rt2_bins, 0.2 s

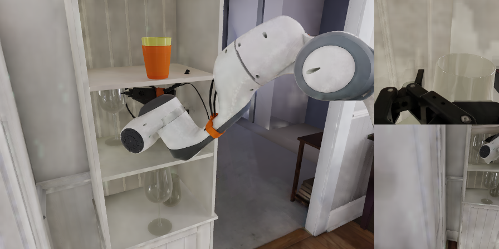R 759 -13 343, 57 -82 -5, -82 -58 1, 88. Camera 23 559 631, 70 -62 -35, -66 -75 0

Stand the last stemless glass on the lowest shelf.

0 128 128 128 128 128 128 2
